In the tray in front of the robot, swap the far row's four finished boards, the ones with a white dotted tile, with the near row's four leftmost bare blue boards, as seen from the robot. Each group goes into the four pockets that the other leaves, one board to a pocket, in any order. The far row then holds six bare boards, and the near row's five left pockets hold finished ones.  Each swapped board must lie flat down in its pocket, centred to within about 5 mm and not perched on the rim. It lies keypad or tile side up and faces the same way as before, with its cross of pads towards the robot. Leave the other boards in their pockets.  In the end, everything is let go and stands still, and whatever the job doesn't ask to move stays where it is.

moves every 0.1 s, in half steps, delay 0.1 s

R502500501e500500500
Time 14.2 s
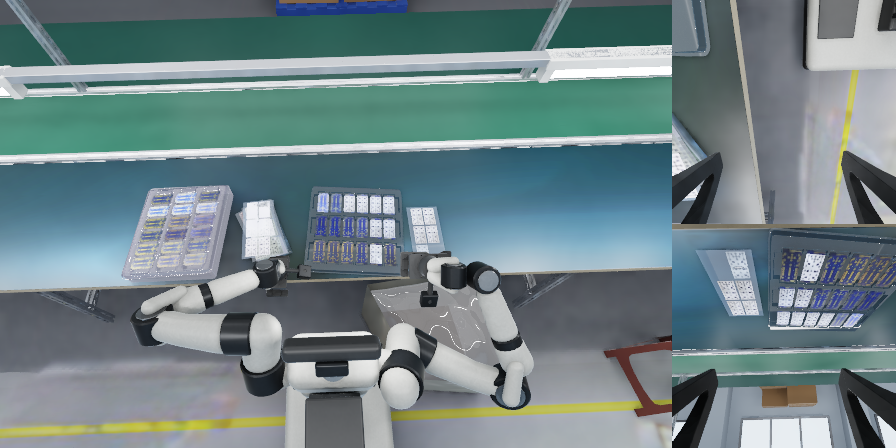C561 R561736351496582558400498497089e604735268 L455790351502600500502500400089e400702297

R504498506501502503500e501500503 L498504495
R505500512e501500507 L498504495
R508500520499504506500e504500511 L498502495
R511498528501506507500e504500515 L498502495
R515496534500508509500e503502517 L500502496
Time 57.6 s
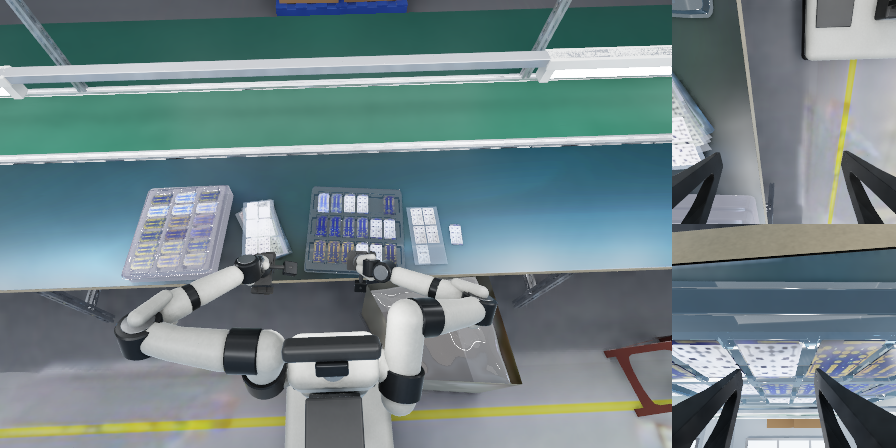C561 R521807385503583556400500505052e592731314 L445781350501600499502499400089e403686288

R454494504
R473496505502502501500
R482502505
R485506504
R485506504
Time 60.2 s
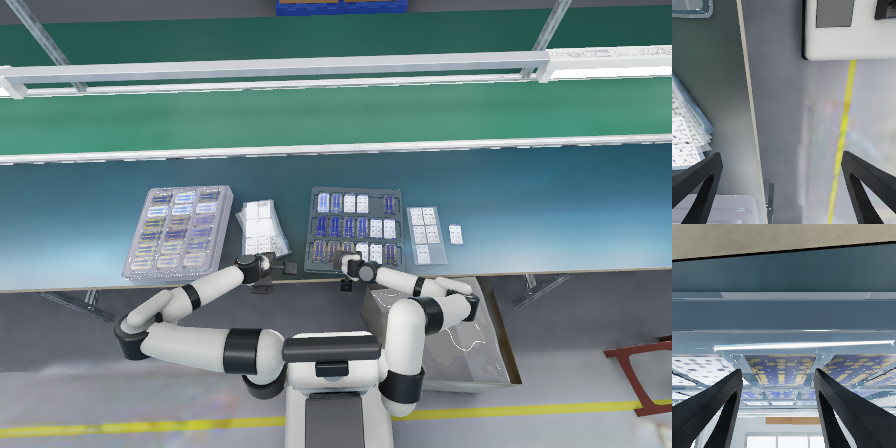C561 R511812387503582557400500506052e586739318 L445781350501600499502499400089e403686288

R498506499498498499500
R496506498
R496504498
hold
hold
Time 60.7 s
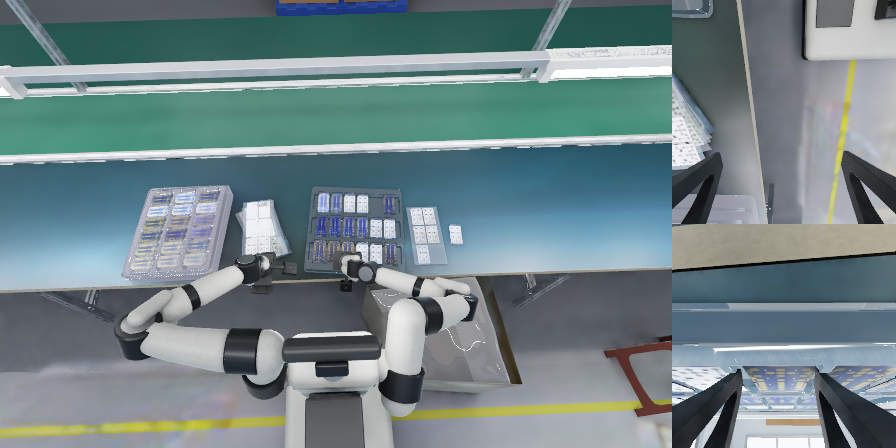C561 R511813387504582557400500506052e585740318 L445781350501600499502499400089e403686288

hold
R499500497500498500486
R501500498500500500486
R500500500500500500493
hold
hold
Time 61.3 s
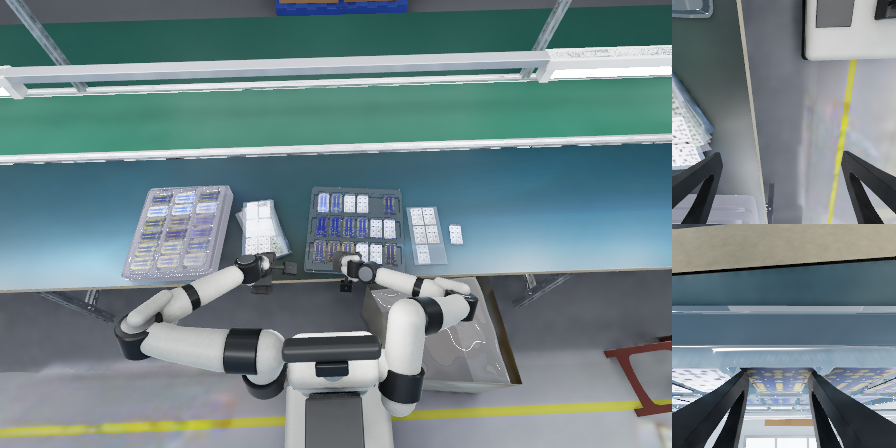C561 R511813386503583556400500505043e585739319 L445781350501600499502499400089e403686288

hold
R502498501500500500506
R504496502
R502488501
R504480502
R504472500
R501464503
R511466519
R520470532
R534474554
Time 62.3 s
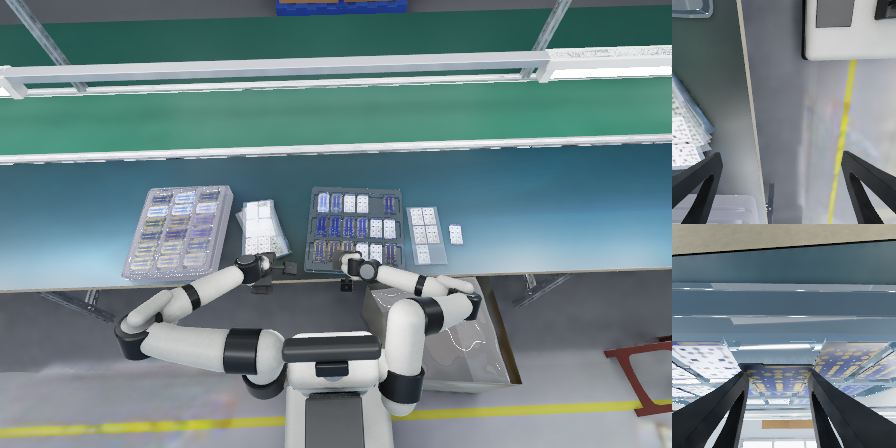C561 R512807387502583555400500504043e586736319 L445781350501600499502499400089e403686288

R540480568
R534490554
R528492552
R526494557
R528492561
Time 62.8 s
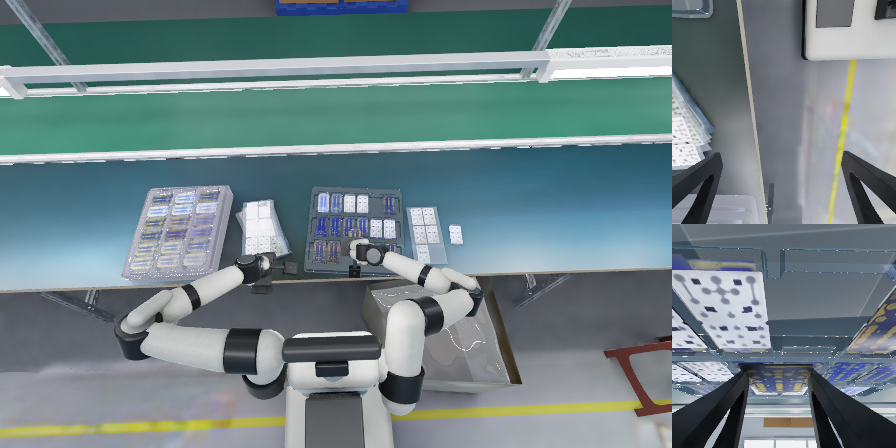C561 R520806400503583555400501504043e586733322 L445781350501600499502499400089e403686288

R530490561
R526494561
R527492558
R527490560
R526492566
